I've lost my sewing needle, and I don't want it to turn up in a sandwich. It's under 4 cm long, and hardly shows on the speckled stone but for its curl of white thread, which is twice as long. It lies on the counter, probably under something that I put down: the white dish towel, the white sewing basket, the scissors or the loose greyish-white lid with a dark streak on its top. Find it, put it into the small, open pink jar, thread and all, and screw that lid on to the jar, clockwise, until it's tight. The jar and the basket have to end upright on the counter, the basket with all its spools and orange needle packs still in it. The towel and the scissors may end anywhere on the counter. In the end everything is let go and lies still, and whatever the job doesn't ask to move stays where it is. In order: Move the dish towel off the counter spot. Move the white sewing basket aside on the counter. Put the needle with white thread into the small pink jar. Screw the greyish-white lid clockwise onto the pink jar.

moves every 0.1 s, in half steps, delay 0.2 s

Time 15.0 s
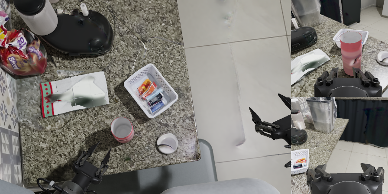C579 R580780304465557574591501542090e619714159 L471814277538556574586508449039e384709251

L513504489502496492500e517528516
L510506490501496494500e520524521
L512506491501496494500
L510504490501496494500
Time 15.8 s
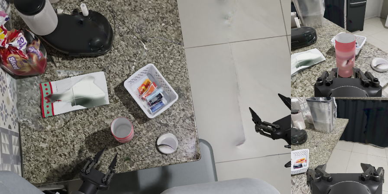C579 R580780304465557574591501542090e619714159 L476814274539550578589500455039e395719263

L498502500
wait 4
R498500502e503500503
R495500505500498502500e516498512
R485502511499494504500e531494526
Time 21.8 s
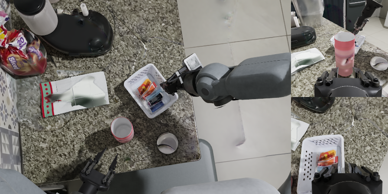C579 R515830328461590520578521560029e604693303 L476815273539550577589500455039e397720265

R496498501
R498498502
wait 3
R500500500500500502471
R500500500500500500471
R502500500500502500481
hold
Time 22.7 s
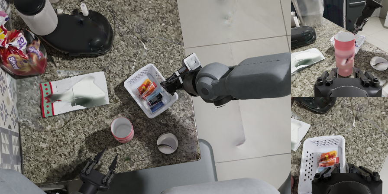C579 R514830328460589520577521560012e604693303 L476815273539550577589500455039e397720265

hold
hold
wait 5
R500482498
R500464498
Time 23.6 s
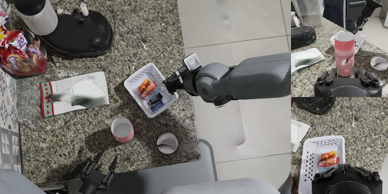C579 R514829328460589520578521559004e605692303 L476815273539550577589500455039e397720265

R495436511
R493420521
R492438552503506503498
R493464576503510503498
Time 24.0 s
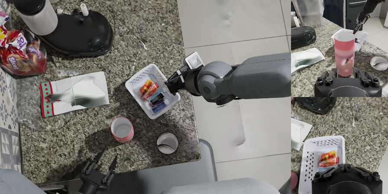C579 R515823327461590518578521559004e607689302 L476815273539550577589500455039e397720265

R496482571504508501498
R494488572504506501498
R495494577502508502498
R496494573502508502498
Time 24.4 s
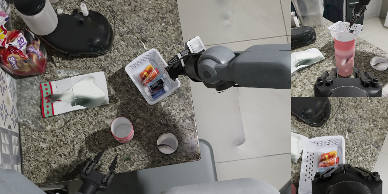C579 R516818336462590521581521555004e607685301 L476815273539550577589500455039e397720265

R496496571502508500498
R493498576502510500498
R492496570504508501498
R493496568503508503498
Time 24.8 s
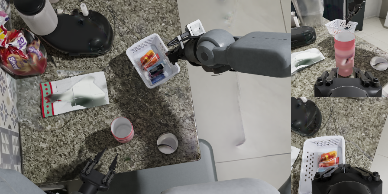C579 R516818350463590523584521550004e604686303 L476815273539550577589500455039e397720265

R495498575502508502498
R497496569502508500498
R493508556502506500498
R490520543502504502498
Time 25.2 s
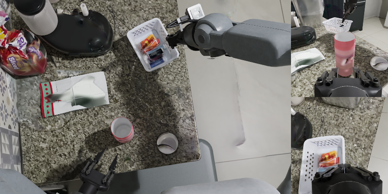C579 R517819363465590525587521545004e600689305 L476815273539550577589500455039e397720265

R494524538
R494514525502502500498
R492512517
R491512510
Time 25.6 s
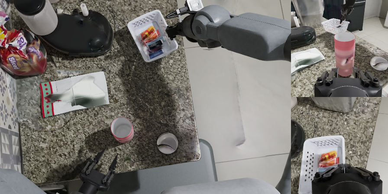C579 R517823370465590527588521542004e596693307 L476815273539550577589500455039e397720265

R492514506
R494510507
R494504507
R494504509
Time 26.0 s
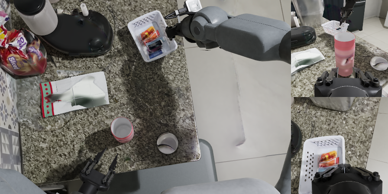C579 R517827371466590527588521542004e594695308 L476815273539550577589500455039e397720265

R494506509
R494508507
R494504507
R494500507
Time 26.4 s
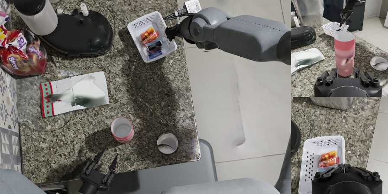C579 R517829371466590527588521542004e593696308 L476815273539550577589500455039e397720265

R496498507
R497498505
R497496505
R497496505
R497498505
R497498503
hold
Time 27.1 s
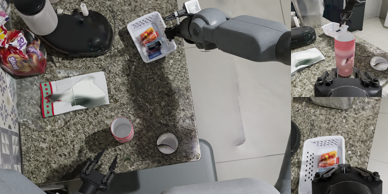C579 R516830371465590527588521542004e593697308 L476815273539550577589500455039e397720265

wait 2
R500498500500500500526
R500498500500500500526
R500498500500500502521
R500498500500500502506
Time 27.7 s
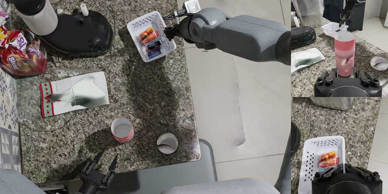C579 R516830371465590527588521542015e592697308 L476815273539550577589500455039e397720265

hold
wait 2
R513460487
R530420476
R531416464501490496500
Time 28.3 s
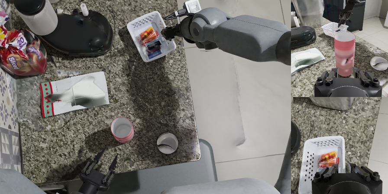C579 R516829371465590527588522542028e594696307 L476815273539550577589500455039e397720265

R522436456503480495500
R504472446502470492500
R494496445502466492500
R488508446502466492500
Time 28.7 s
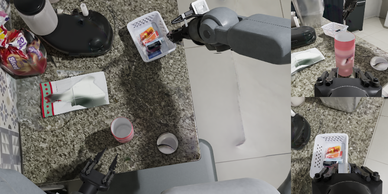C579 R520816363465590525584519552028e602686304 L476815273539550577589500455039e397720265

R488510444502466490500
R488508444502464490500
R486508444500462490500
R488510446500464490500e463472510
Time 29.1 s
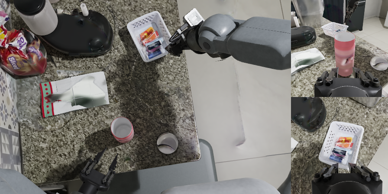C579 R518816353465592518569513571028e600682304 L476815273539550577589500455039e397720265

R486508445502464490500e461470510
R488508444502462490500
R486508445502464490500
R487510448502464490500
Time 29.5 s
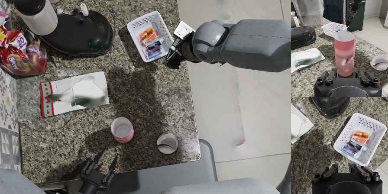C579 R515818342467594510549508587028e595678306 L476815273539550577589500455039e397720265

R486510444502464492500
R488508444502464490500
R488508444502464490500e447476507
R486508445502462490500e445478506
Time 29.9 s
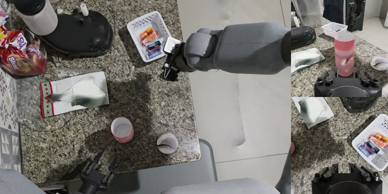C579 R513819331471596504526504596028e588675307 L476815273539550577589500455039e397720265

R490510446502462490500
R493506466501478494500
R494504470501482494500
R494506470501478494500
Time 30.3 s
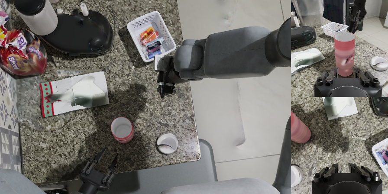C579 R510821321476597499503502600028e580672308 L476815273539550577589500455039e397720265

R494506464501478494500
R499504479501488496500
R498504483501490496500e500508502
R499504485501488496500e502510502
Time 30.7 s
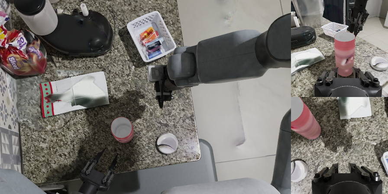C579 R508822316479598497490501599028e575671309 L476815273539550577589500455039e397720265

R495504478498488498500
R498504483498490498500
R498504483500492498500
R497504485500492498500
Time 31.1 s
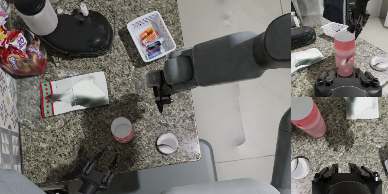C579 R508822313481598496482500598028e574671309 L476815273539550577589500455039e397720265

R498504483501490496500
R498502489501492496500e503510503
R501502494e510510502
R499502496
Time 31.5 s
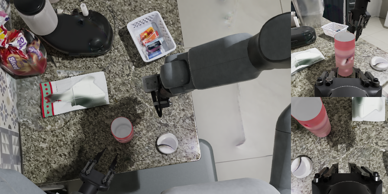C579 R507822311483599496476500597028e572671309 L476815273539550577589500455039e397720265

hold
hold
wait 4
R498526498498500500485
R495546497498498500485
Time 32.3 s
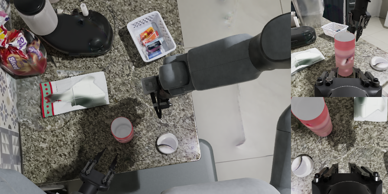C579 R507823310484599496475500597028e573673309 L476815273539550577589500455039e397720265

R497544497500498500489
R498536498
R498532500500498500500e503536507
R498532502e505536505
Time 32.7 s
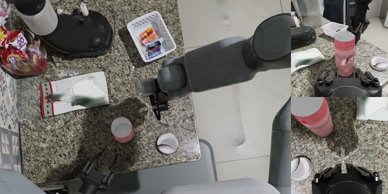C579 R506829309483598495474501597014e571678311 L476815273539550577589500455039e397720265

R496524501
R498520502
R497516503
R497510503500498500500
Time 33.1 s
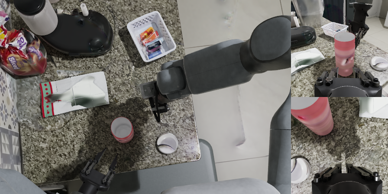C579 R506835309484598494474501596014e571684311 L476815273539550577589500455039e397720265

R499508504
R501510506e510516500
R501510504e512518501
R500508502
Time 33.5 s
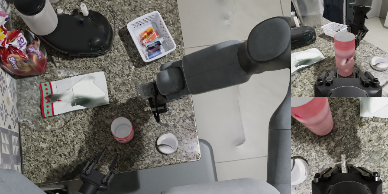C579 R506837309484598494473501596014e571686312 L476815273539550577589500455039e397720265

R499506504
R501506504
R499504506
R501504504
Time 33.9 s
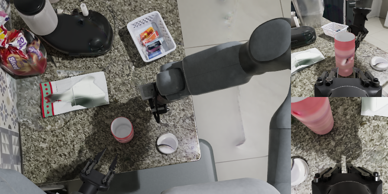C579 R506838308484598494473502596013e572688312 L476815273539550577589500455039e397720265

R501504504
R501502504
R501502504
R501504504
R501504504
R501502504
R501502504
R501504504
R501504504
R501502504
R501502504
R501504504
R501506504
R501508504
R501508504
R501508504
R502508502
R502508502
R502508502
R502508502
R502508502
R502508502
R502508502
R502508502
R502508502
R502508502
R502508502
R502508502
R502510502502500498495
R502510502502500498495
R502510500500500500495
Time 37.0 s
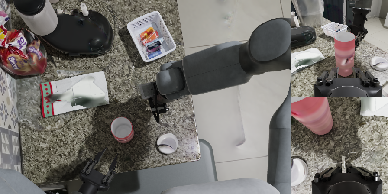C579 R506838309483598494473502596010e572688312 L476815273539550577589500455039e397720265

R503508497
R505508495
R506508493
R506508493
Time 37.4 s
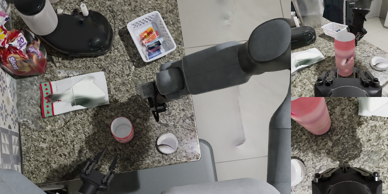C579 R505839310483598495473500596000e572689312 L476815273539550577589500455039e397720265

R505508495
R506508493
R506508493
R506508493
R506508493
R506508493
R505508495
R505508495
R506508493
R506508493
R505460495502488498500
R505412495506478501500
R497382505512468503500
R496384507512466503500
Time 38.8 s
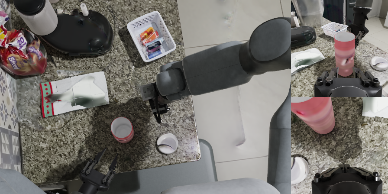C579 R506834308484598494468501595000e572685311 L476815273539550577589500455039e397720265

R494400501512464503500
R491414502513462505500
R494420499512462503500e522438474
R494420499512462503500e527444473
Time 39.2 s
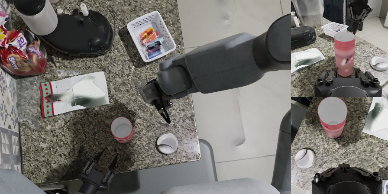C579 R505814307482598497446493584000e574666307 L476815273539550577589500455039e397720265

R487418501511464505500
R490418500511464505500
R489418502513462505500
R490418500514462503500
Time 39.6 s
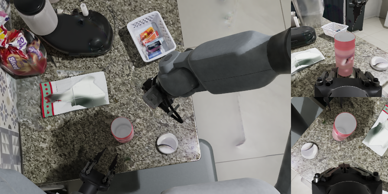C579 R503799306481598498425487565000e578654302 L476815273539550577589500455039e397720265

R486422497514464503500e526456465
R481424494511462505500e530464468
R464448478509466504500
R451470471511472505500
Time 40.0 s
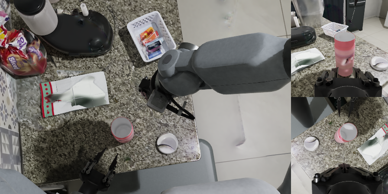C579 R502786305479598500412481544000e580644295 L476815273539550577589500455039e397720265

R455488463508474502500
R462494467506480501500
R467496474506484501500e491516514
R472498477504488501500e498524518
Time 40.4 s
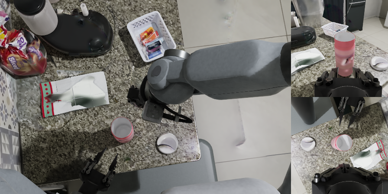C579 R493779299476597501405476522000e578641293 L476815273539550577589500455039e397720265

R476500478500490502500
R481500483502492502500
R484500488502494500500
R486500489502494500500e503520513
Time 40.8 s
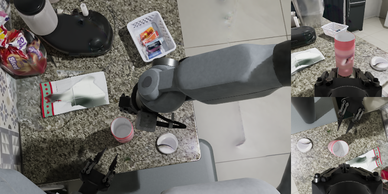C579 R489778295475597501404475514000e577644295 L476815273539550577589500455039e397720265

R488500491e509526516
R486500491500496502500
R488500491
R491500494502496500500
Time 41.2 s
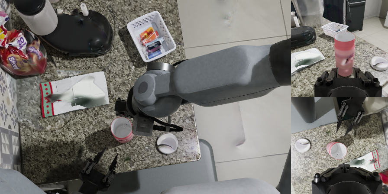C579 R486779292475597501404475510000e576646297 L476815273539550577589500455039e397720265

R494500499e505514507
Re506514508
hold
hold
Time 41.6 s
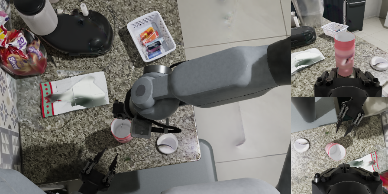C579 R485779291475597502404475508000e576647298 L476815273539550577589500455039e397720265

hold
hold
hold
hold
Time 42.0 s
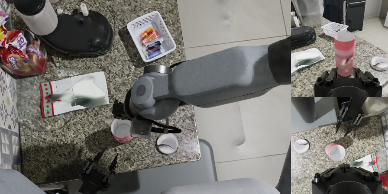C579 R485779291475597501404475508000e577648299 L476815273539550577589500455039e397720265

hold
hold
hold
hold
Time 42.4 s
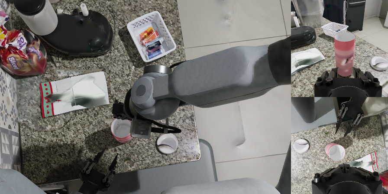C579 R485779291474597501404474508000e577648299 L476815273539550577589500455039e397720265

hold
hold
hold
hold
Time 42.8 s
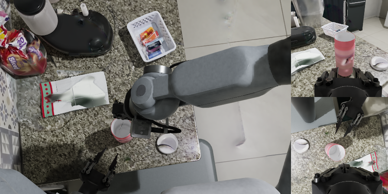C579 R485779291474597501404474508000e577648299 L476815273539550577589500455039e397720265

hold
hold
hold
hold
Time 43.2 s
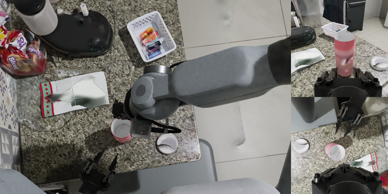C579 R485779291474597501404474508000e577648299 L476815273539550577589500455039e397720265

hold
hold
hold
hold
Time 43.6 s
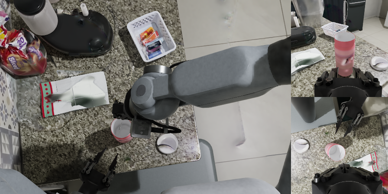C579 R485779291474597501404474508000e577648299 L476815273539550577589500455039e397720265

hold
hold
hold
hold
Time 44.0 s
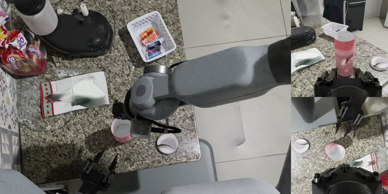C579 R485779291474597501404474508000e577648299 L476815273539550577589500455039e397720265

hold
hold
hold
hold
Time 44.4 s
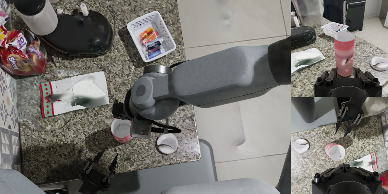C579 R485779291474597501404474508000e577648299 L476815273539550577589500455039e397720265

hold
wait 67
R500522500
R500544500
R502560498
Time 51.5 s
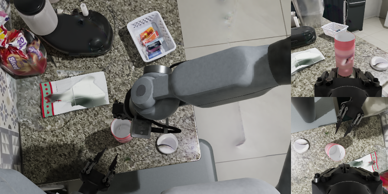C579 R485779292474597502404474508000e576649299 L476815273539550577589500455039e397720265

R502562498e491556531
R502562492e495562532
R500560484
R497556477
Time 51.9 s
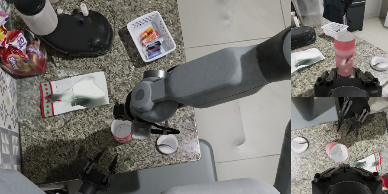C579 R485789292474597502404474507000e573656303 L476815273539550577589500455039e397720265

R498556475
R498554481e491558521
R498548491e502560519
R497538493
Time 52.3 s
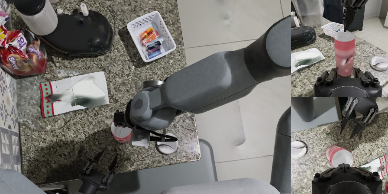C579 R484800289474597502404474508000e570665307 L476815273539550577589500455039e397720265

R497520497
R496516499
R493518503e508536508
R494520501e512544509
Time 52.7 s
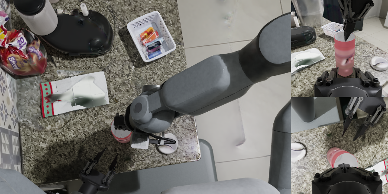C579 R484806288474597501404474508000e570673310 L476815273539550577589500455039e397720265

R490516498
R492512500
R493512503
R494512501e507530504
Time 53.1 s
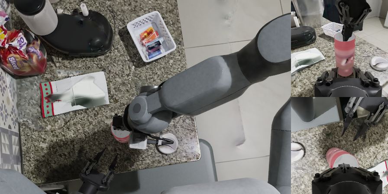C579 R483809288475597501404475508000e571679311 L476815273539550577589500455039e397720265

R494512499e513534505
R495506497
hold
hold
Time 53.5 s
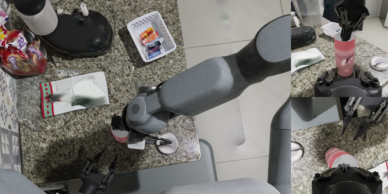C579 R482811288475597501404475508000e571683311 L476815273539550577589500455039e397720265

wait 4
R500500500498500500509
R500500500498500500509
R500500500500500500508
hold
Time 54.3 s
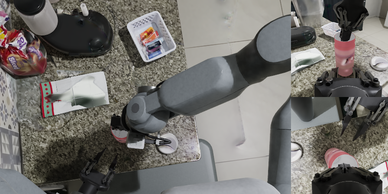C579 R481811288475597501404475508004e572684311 L476815273539550577589500455039e397720265

hold
hold
hold
hold
